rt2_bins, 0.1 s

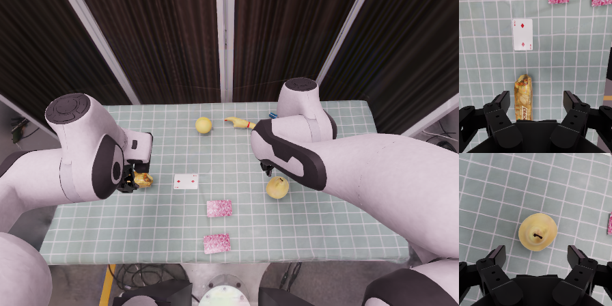R 470 -145 122, -28 -5 -96, -33 94 4, 79. L 393 275 220, 0 1 -100, -100 -9 0, 70. Camera 189 -4 894, 39 4 -92, 9 -100 0

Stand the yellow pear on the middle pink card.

0 125 127 119 127 128 128 0 128 128 128 128 128 128 45
